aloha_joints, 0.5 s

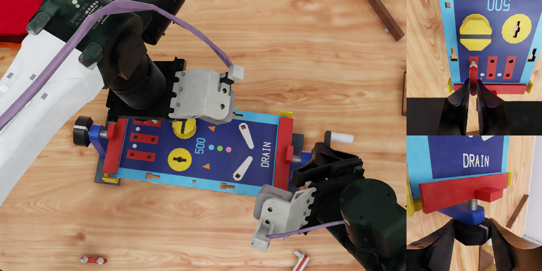R joints 36 59 25 -4 3 -62, 268 -164 105, 67 42 -61, 70 -8 71, 45. L joints -32 117 112 -80 15 65, 332 86 150, -8 -25 -96, -99 14 4, 8. Camera 148 -1 755, 24 0 -97, 0 -100 0
[-0.559, 2.040, 1.957, -1.405, 0.259, 1.140, 0.09, 0.632, 1.029, 0.435, -0.077, 0.058, -1.076, 0.50]

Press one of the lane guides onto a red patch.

[-0.559, 2.072, 1.966, -1.414, 0.258, 1.140, 0.00, 0.632, 1.029, 0.435, -0.077, 0.058, -1.076, 0.00]
